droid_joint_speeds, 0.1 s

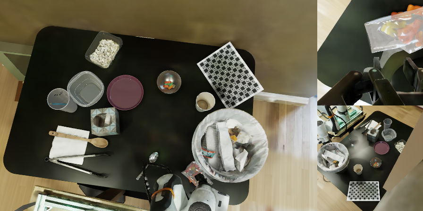R joints -71 26 9 -142 -5 185 -10, 273 -460 91, 20 -23 -95, 75 66 0, 38. Camera 340 -230 1188, 21 5 -98, 20 -98 0

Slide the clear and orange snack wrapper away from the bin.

[-0.03, 0.08, 0.01, 0.07, -0.03, 0.02, -0.02, 0.57]
